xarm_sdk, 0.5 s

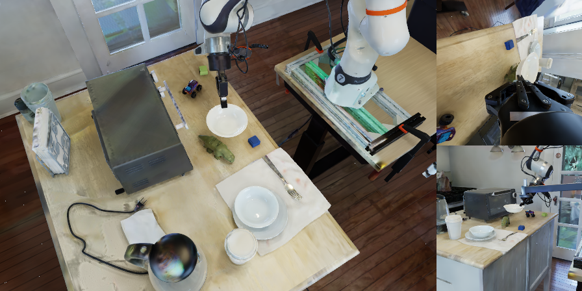R 487 -120 128, 29 66 -70, 30 63 72, 3. Camera 898 475 1015, -29 -45 -85, -84 54 1
arm.set_servo_cartesian([487.2, -120.0, 128.1, 134.1, -0.7, 155.6])
arm.set_gripper_position(30)

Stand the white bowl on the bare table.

arm.set_servo_cartesian([452.2, -185.0, 128.8, 133.8, -0.1, 154.1])
arm.set_gripper_position(3)
